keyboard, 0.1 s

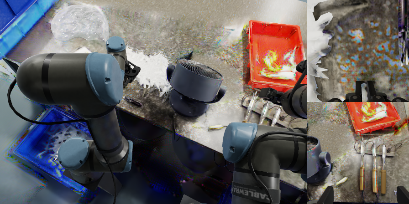R 376 599 312, 19 87 44, 91 1 -42, 88. L -152 1006 633, 0 100 0, -51 0 -86, 11. Camera 1022, 0 88 47, 100 0 0

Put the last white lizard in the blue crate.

L> r6 s1 x11
